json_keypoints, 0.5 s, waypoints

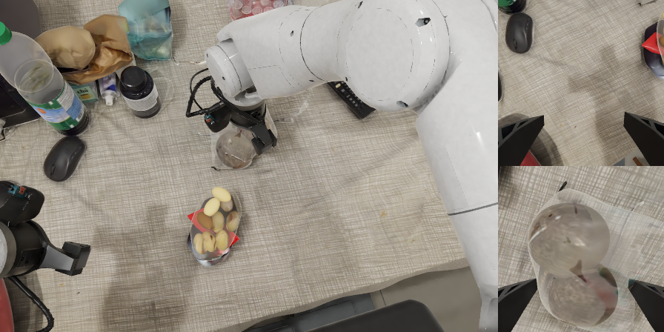R 465 -74 60, 0 -1 -100, 96 28 0, 88. L 294 272 205, 21 -14 -97, -54 -84 0, 89. Camera 101 27 879, 33 -9 -94, -26 -96 0
{"right": {"points": [464.6, -73.6, 179.5, 413.4, -89.6, 59.5, 516.7, -59.1, 59.6]}, "left": {"points": [269.1, 288.2, 321.1, 264.4, 226.2, 204.9, 323.4, 317.8, 204.7]}}

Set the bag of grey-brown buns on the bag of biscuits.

{"right": {"points": [464.1, -72.9, 169.7, 412.3, -89.4, 49.7, 516.3, -58.2, 49.7]}, "left": {"points": [269.1, 288.1, 321.2, 264.3, 226.0, 205.0, 323.5, 317.9, 204.9]}}
